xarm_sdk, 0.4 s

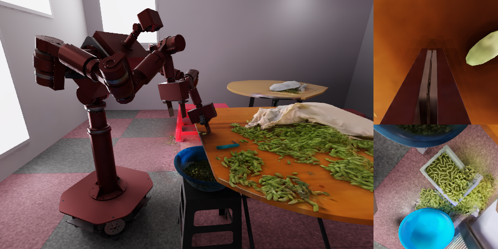R 406 -147 169, 18 2 -98, 90 -41 15, 74. L 501 71 21, 41 1 -91, -91 -1 -41, 0. Camera 738 -924 428, -33 88 -34, 94 35 0
right.set_servo_cartesian([406.3, -146.7, 169.1, 171.3, -5.5, 66.1])
right.set_gripper_position(848)
left.set_servo_cartesian([501.0, 70.9, 20.8, -156.0, 0.2, -89.4])
left.set_gripper_position(0)

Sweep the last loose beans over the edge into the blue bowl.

right.set_servo_cartesian([405.2, -145.4, 165.4, 171.5, -5.1, 66.3])
right.set_gripper_position(850)
left.set_servo_cartesian([499.3, 66.7, 12.3, -155.9, 0.1, -93.3])
